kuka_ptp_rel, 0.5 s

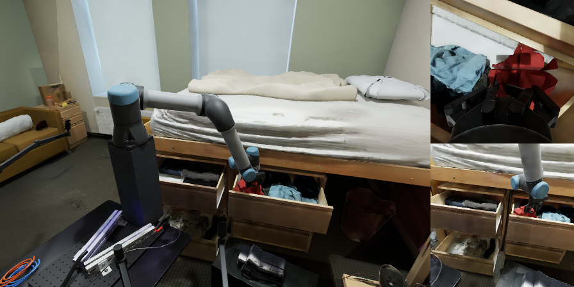R joints -226 11 55 -165 -91 97, 591 -429 -491, 10 -13 -99, -58 79 -17, 16. Camera -632 -750 413, 80 42 -42, 46 -89 0

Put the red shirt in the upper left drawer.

PTP_REL {A1 0.02, A2 -2.21, A3 2.52, A4 -0.13, A5 -0.26, A6 -0.01}
GRIP(0.4)
